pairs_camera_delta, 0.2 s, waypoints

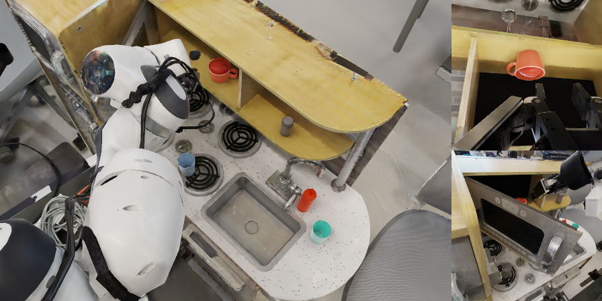R -92 -180 988, 30 -17 94, -87 -45 20, 36. Camera 1149, 0 -48 -88

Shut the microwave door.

position x=-44 y=+6 z=-60 rotation rx=-5.4 ry=-5.3 rz=-9.5 grip=-36
